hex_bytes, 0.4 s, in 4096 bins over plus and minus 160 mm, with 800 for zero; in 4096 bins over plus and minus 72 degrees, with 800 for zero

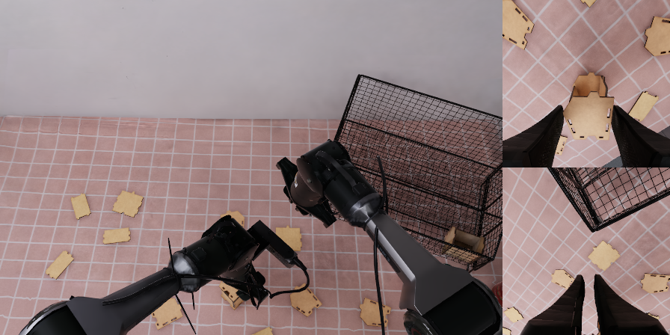R 95 786 344, -9 98 15, 61 17 -77, 12. L -23 851 213, 0 100 0, 71 0 -70, 51. Camera 939, 0 88 47, 100 -1 0

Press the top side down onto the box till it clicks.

800800800800800800E328128048538008008009A9
